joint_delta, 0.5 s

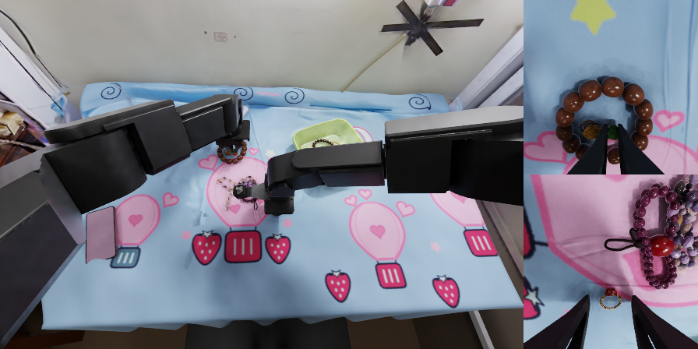R joints -56 15 105 -81 -52 12 63, 452 -16 15, 0 1 -100, 100 1 0, 41. L joints 53 -10 -79 46 77 36 -63, 638 106 19, 0 -1 -100, 0 -100 1, 10. Torso joints 60. Base. Camera 220 25 599, 49 0 -87, 0 -100 0

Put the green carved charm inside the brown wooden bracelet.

R502497502505502501500501 L500501501499500500500515 B500500500
